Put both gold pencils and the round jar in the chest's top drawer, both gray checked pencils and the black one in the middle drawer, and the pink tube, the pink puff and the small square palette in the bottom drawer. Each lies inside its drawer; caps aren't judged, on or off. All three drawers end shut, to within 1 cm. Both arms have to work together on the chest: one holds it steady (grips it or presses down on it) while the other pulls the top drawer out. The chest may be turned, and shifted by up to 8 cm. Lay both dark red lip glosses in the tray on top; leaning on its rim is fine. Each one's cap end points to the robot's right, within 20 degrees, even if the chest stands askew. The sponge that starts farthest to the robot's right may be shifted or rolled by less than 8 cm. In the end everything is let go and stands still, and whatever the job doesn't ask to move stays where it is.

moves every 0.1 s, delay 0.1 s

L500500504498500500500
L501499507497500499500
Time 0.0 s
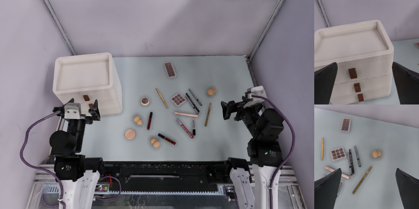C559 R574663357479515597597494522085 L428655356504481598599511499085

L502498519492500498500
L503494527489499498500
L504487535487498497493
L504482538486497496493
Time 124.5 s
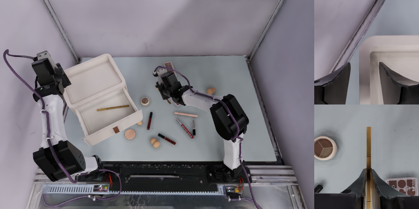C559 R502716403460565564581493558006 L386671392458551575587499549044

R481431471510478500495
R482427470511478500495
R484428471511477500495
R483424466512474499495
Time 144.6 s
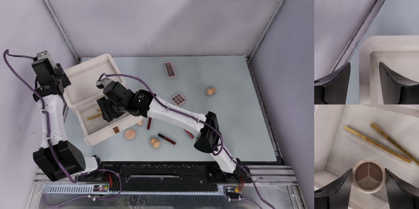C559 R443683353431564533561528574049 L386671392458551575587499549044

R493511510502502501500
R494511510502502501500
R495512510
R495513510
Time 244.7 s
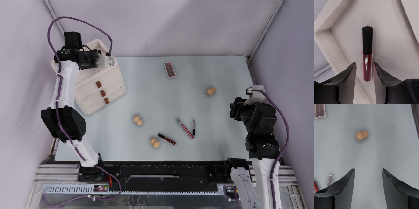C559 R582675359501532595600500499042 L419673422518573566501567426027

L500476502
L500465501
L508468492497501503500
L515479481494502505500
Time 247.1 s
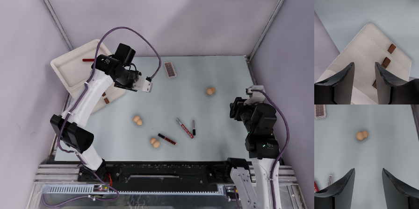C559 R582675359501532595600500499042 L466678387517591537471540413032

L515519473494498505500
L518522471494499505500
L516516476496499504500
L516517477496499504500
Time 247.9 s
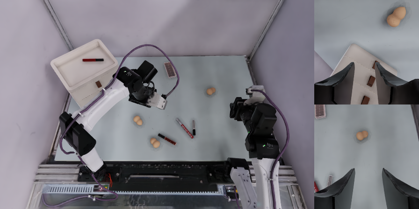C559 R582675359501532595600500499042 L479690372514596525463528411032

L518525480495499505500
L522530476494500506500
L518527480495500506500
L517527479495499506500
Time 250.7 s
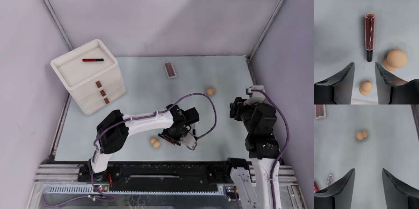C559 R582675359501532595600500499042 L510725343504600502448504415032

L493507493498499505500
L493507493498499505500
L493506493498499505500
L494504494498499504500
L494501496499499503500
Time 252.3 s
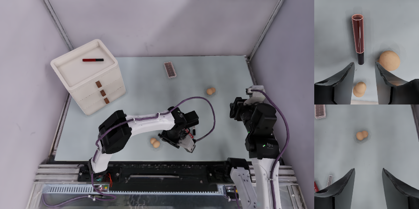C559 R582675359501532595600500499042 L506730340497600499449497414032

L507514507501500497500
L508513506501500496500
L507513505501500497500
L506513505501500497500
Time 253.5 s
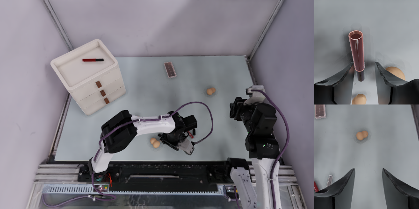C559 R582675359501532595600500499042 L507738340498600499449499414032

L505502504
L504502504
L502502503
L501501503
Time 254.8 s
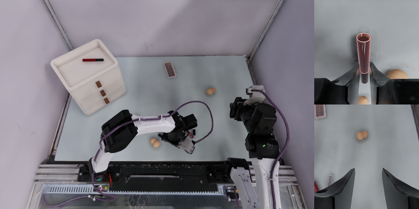C559 R582675359501532595600500499042 L508738341500600500449500414014

L500477499500500500487
L500466499500500500487
L501458501500494498490
L503454503500489494490
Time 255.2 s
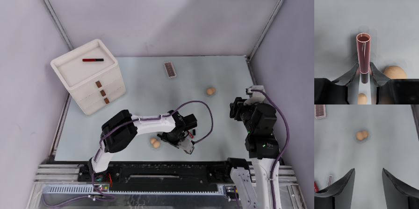C559 R582675359501532595600500499042 L507736341498600499449498414014

L499450506500481491490
L494447508499476489490
L491444513499472487490
L490444515499471486490
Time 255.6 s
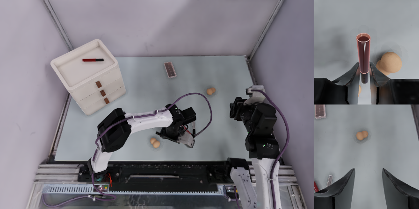C559 R582675359501532595600500499042 L505727343503600497465498406014

L487448516499470486490
L485451516499471487490
L484453517499471487490
L482454518499471487490
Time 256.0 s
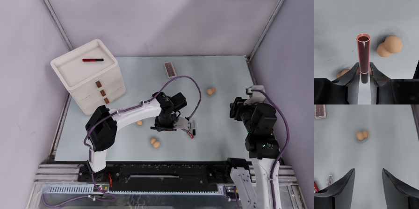C559 R582675359501532595600500499042 L500717349513599497492498400014

L481455520499471487490
L480455521499471486490
L481455521500472486490
L481455521500472486490
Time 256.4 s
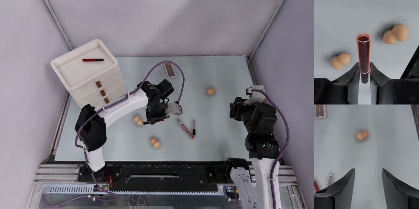C559 R582675359501532595600500499042 L491710356521598499520495402014

L481455521500472486490
L480455521501472486490
L479456520501472486490
L479456520501472486490
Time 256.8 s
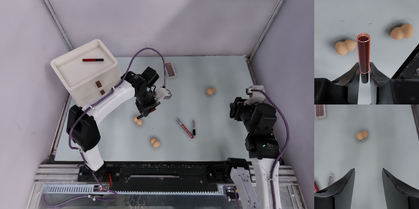C559 R582675359501532595600500499042 L483702364529596504545490411014

L479455520502473486490
L479456520502473486490
L479456519502473486490
L479456519502473486490
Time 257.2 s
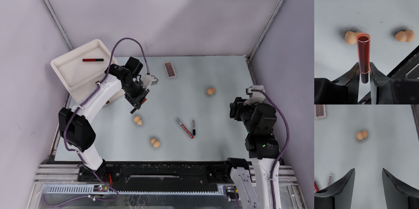C559 R582675359501532595600500499042 L475696371535593511566484427014

L479456519503472486490
L478456518503472486490
L478457517503472486490
L478456518504473486490
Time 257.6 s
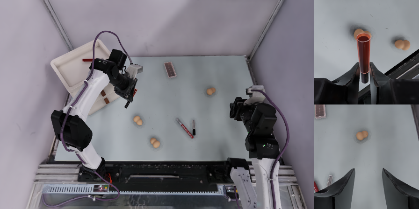C559 R582675359501532595600500499042 L466689378539590519582476448014

L478456518504473486490
L477456518504473486490
L477456518504473486490
L476457518504473486490
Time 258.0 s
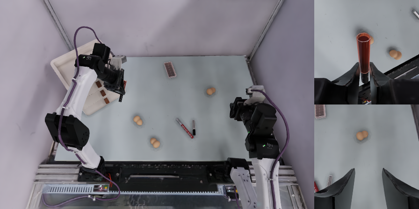C559 R582675359501532595600500499042 L457682384541586530590467472014

L476459518504473487490
L475461519504473487490
L475464520504473487490
L474466521503473486490
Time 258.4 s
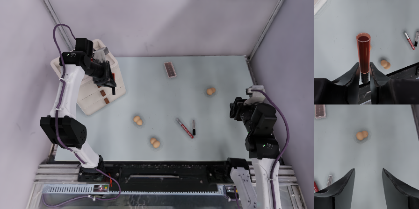C559 R582675359501532595600500499042 L447675390539582541591459496014

L473468522503473486490
L472469525503473486490
L471470525503473487490
L471470526504473487490
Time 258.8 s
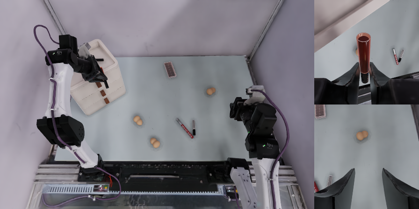C559 R582675359501532595600500499042 L436670396535579550584449521014

L471471526504473487490
L470471526504473487490
L469471528505473488490
L468473529505473488490
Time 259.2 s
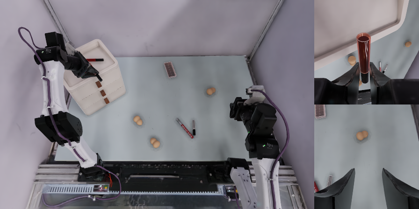C559 R582675359501532595600500499042 L426667402529577557569442543014

L468475528505473488490
L467475529506472489490
L467476529506472489490
L467477529506471490490
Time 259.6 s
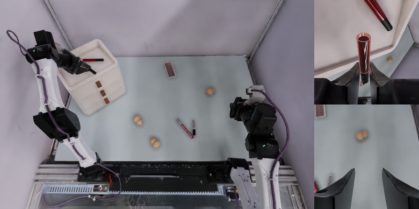C559 R582675359501532595600500499042 L416665408524576561549436560014

L468479528506470491490
L468481526505470492490
L471484524504469493490
L472485522504469493490
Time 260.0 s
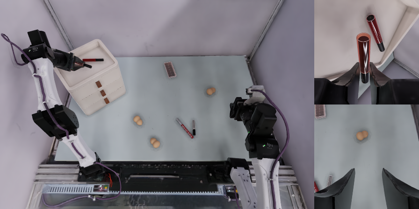C559 R582675359501532595600500499042 L409665413516575564525435571014

L477490519504471495490
L481494515504474496490
L485501511504480498490
L490499508505486500490
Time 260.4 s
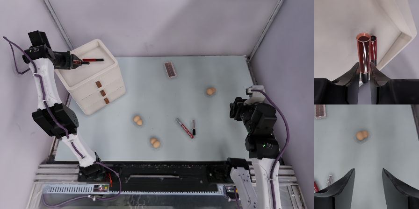C559 R582675359501532595600500499042 L404671417507578562504438578014

L492489506508491503490
L493480506511494505490
L494482505510496505490
L494485504509496505490
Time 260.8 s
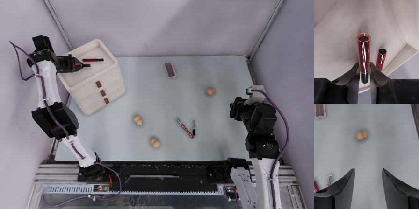C559 R582675359501532595600500499042 L403674417506578562499438578014

L494488504508496505490
L495491504507496504490
L495491504506496504490
L494491503505497504490
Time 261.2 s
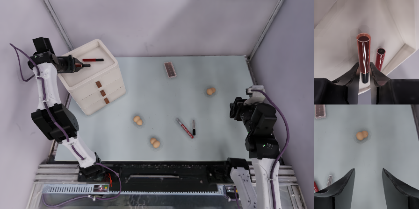C559 R582675359501532595600500499042 L403674418505576565499435576014

L494491503504497504490
L495491502503497504490
L496491502503497504490
L495491502503497504490
L495491502503497504490
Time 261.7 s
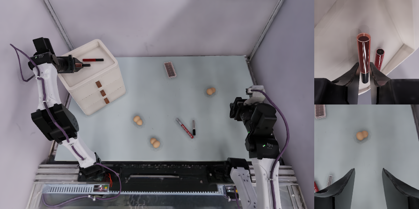C559 R582675359501532595600500499042 L403674418504575566499434575014

L496492501503497503490
L498492500503498502490
L500492500
L502492501
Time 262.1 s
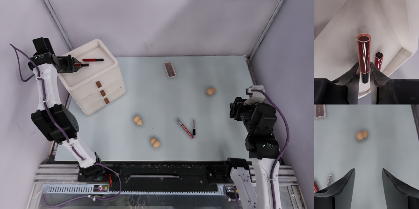C559 R582675359501532595600500499042 L401674418500575566499434575014

L503493501
L503494501
L503495501
L502496501
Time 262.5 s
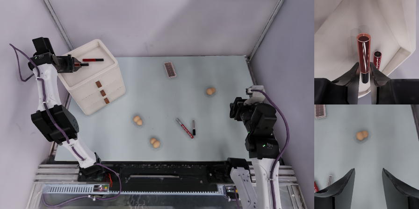C559 R582675359501532595600500499042 L401672418499574567499433574014

L501498501
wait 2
L501499501500501499514
L501499501500501499514
L501495501500501499513
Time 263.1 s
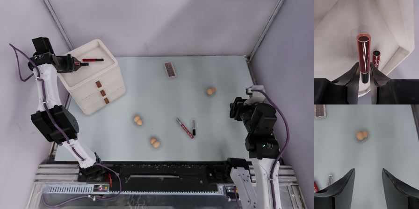C559 R582675359501532595600500499042 L401672418499574567499433574026

L501491501
L500480500
L500474499
L501474498496500499500
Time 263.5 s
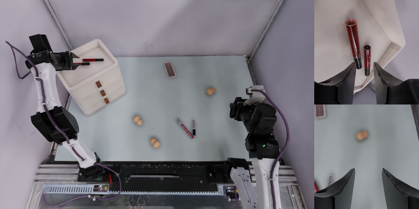C559 R582675359501532595600500499042 L401662419498570572501428570027

L501480497493500498500
L502496495490500496500
L503507494489500496500
L503519493488500496500
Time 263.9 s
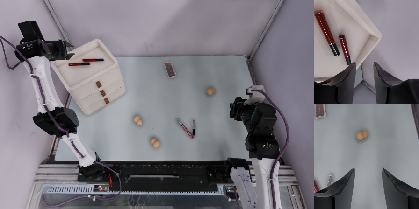C559 R582675359501532595600500499042 L401650420497567574502426567027

L503522494489500496500
L501520497491500497500
L500518499493500497500
L500517501494500498500
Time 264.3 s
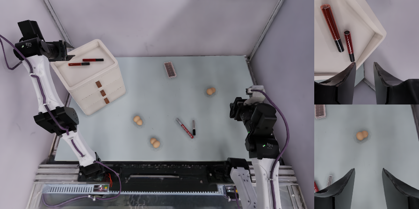C559 R582675359501532595600500499042 L402651418499570571500429570027

L500516501494500498500
L500515501495500498500
L499512501496500499500
L500505500
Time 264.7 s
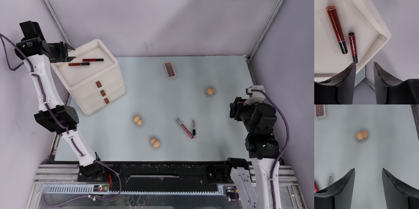C559 R582675359501532595600500499042 L402655418500573568499432573027

hold
hold
hold
hold
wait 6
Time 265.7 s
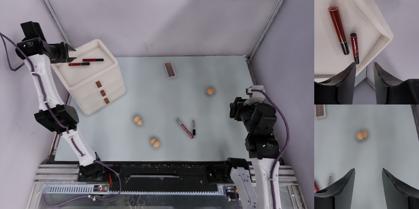C559 R582675359501532595600500499042 L402656418500574567499433574027

hold
L499498500
L499498500
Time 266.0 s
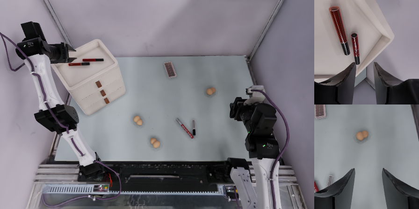C559 R582675359501532595600500499042 L402656418500574567499433574027

done
